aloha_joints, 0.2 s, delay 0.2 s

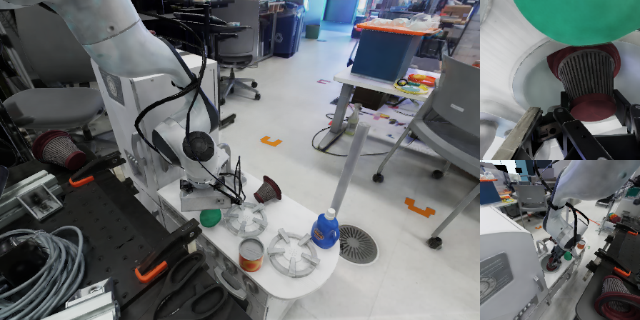R joints 25 82 -11 -82 116 153 -139, 590 172 15, 30 41 -86, -80 59 1, 49. Camera 232 -334 595, 59 56 -59, 70 -71 3
[0.443, 1.436, -0.198, -1.423, 2.021, 2.668, -2.426, 0.57]

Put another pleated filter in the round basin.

[0.447, 1.456, -0.201, -1.398, 2.013, 2.671, -2.420, 0.80]
